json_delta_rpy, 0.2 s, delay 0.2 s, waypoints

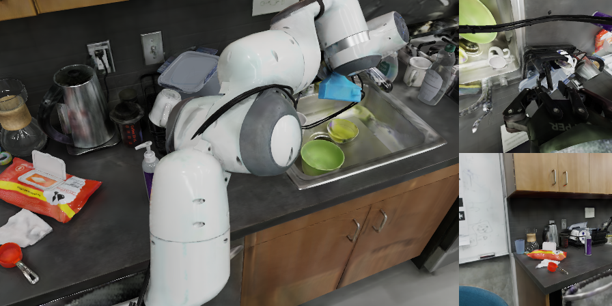R 580 -441 255, 59 39 -71, -12 91 40, 45. Camera -219 35 881, 67 -26 -70, -35 -94 2

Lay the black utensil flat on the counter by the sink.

{"arm": {"position": {"x": 5.9, "y": 8.1, "z": -10.4}, "rotation": {"roll": 1.0, "pitch": 0.2, "yaw": -0.7}}}
